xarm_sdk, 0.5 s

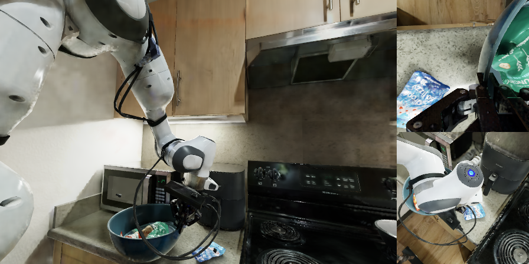R 508 -22 117, 0 28 -96, 0 96 28, 9. Camera -36 -300 428, 93 37 7, 37 -93 3
arm.set_servo_cartesian([507.7, -22.0, 116.7, 164.0, -0.2, -179.9])
arm.set_gripper_position(83)

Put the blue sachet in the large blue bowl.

arm.set_servo_cartesian([507.3, -20.3, 116.3, 164.0, -0.3, -179.9])
arm.set_gripper_position(384)
